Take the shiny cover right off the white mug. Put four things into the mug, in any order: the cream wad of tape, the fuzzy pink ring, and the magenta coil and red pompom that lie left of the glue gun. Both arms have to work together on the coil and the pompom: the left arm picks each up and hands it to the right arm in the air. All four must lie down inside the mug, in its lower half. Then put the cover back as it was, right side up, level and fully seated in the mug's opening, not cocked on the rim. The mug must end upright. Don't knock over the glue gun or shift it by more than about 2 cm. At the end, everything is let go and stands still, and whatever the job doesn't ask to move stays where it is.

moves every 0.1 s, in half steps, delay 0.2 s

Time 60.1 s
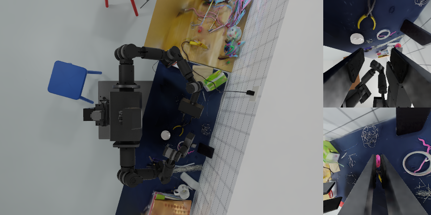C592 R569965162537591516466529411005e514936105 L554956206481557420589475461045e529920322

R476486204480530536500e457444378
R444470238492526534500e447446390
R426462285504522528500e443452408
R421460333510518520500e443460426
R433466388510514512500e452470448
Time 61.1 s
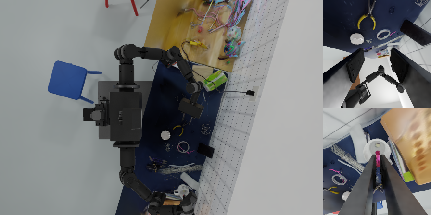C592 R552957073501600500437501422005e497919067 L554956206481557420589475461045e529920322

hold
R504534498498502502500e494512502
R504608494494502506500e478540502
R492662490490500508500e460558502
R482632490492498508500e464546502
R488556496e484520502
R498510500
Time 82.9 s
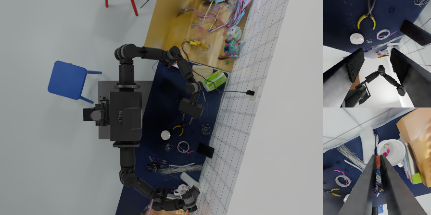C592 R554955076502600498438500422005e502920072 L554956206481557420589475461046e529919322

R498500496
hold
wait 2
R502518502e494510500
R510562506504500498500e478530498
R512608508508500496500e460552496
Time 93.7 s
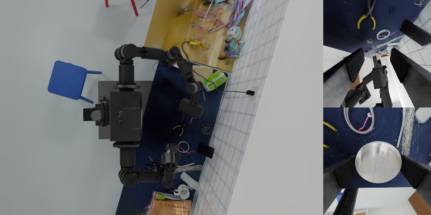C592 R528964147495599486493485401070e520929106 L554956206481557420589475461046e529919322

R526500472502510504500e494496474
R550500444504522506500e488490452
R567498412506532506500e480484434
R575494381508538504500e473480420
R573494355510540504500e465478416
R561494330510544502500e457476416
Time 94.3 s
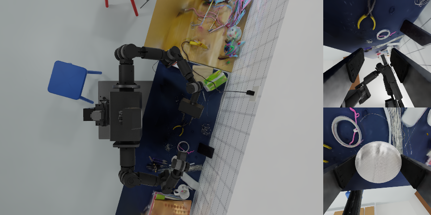C592 R540964132488599491477488403070e517927096 L554956206481557420589475461046e529919322

R539492324510542500500e453476422
R517492330512538498500e451476430
R501492346510532496500e454480442
R491494382506524498500e464484460
R491498430504516498500e478490476
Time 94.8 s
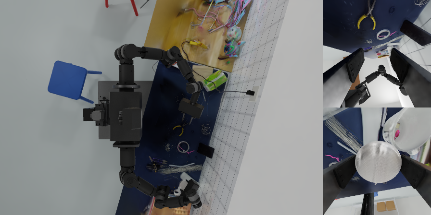C592 R551962084487599508442499419070e506921075 L554956206481557420589475461046e529919322

R496498474502506498500e490498490
R498500496
hold
hold
hold
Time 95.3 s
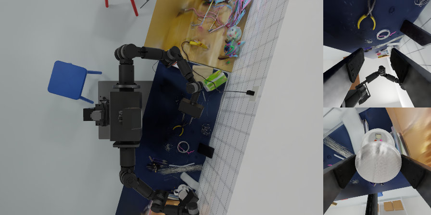C592 R550961075489599510436501423070e502919071 L554956206481557420589475461046e529919322

R504504496
R508508494
R510508496
R508506496
R508506494
R508506494
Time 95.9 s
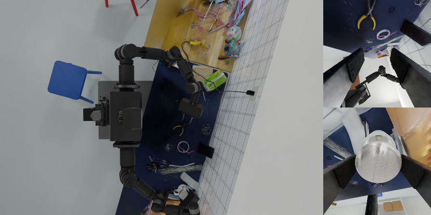C592 R552963074489599510437501422070e502919071 L554956206481557420589475461046e529919322

R504502498e510508510
R504500498e510508512
R504502496
R506500496
R506500496
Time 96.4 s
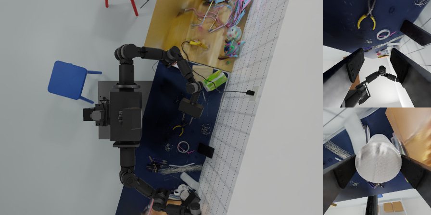C592 R553964073489599510437501423070e504919073 L554956206481557420589475461046e529919322

R504500496
R500502500496500496500
R498504502492500492500
R500502502490500490500
R498504502492500490500e484528500
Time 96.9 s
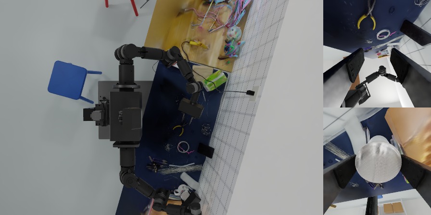C592 R554963072491599508437501422070e504920073 L554956206481557420589475461046e529919322

R498504500496500492500e490522502
R498504500496500496500
R498504502
R498504502498500498500
R498504502
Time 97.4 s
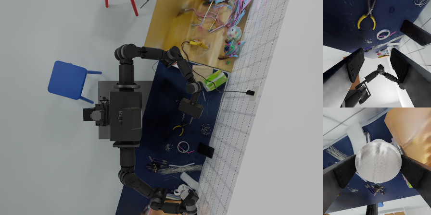C592 R554964072499600502437501423070e500925072 L554956206481557420589475461046e529919322

R498504502498500496500
R498504500
R498504500498500498500
hold
hold
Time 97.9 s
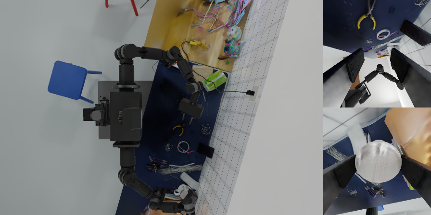C592 R554964073502600500437502422070e498926071 L554956206481557420589475461046e529919322

hold
hold
R498502500500500500515
R498502500500500500515
R500500500500500500505
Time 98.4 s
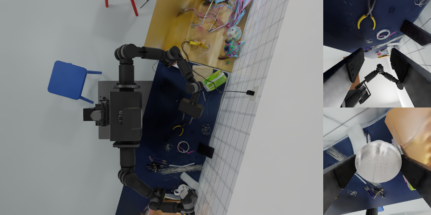C592 R554965073502600500437501423079e498926071 L554956206481557420589475461046e529919322

hold
hold
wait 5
R502476500e512488502
R502430500e530464504
R500420500e532458504
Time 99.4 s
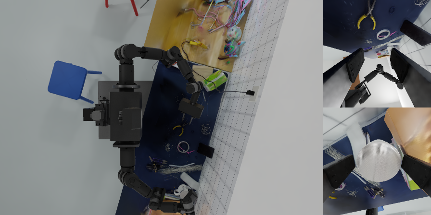C592 R553964072501600500437501423084e499925071 L554956206481557420589475461046e529919322

R502458500e516478502
R502490500
hold
hold
hold
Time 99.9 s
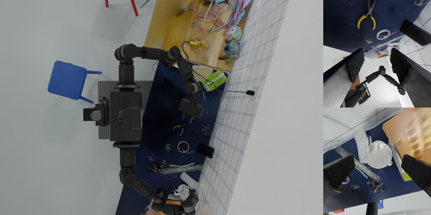C592 R554953073502600500437502423084e503921072 L554956206481557420589475461046e529919322

hold
hold
hold
hold
hold
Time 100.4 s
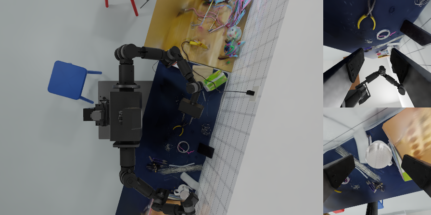C592 R554953073502600500437502423084e503921072 L554956206481557420589475461046e529919322

hold
hold
hold
hold
hold
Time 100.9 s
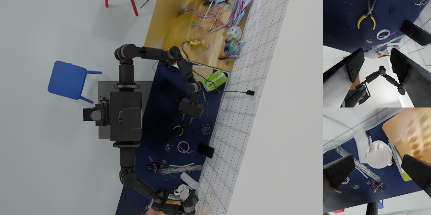C592 R554953073502600500437502423084e503921072 L554956206481557420589475461046e529919322

done
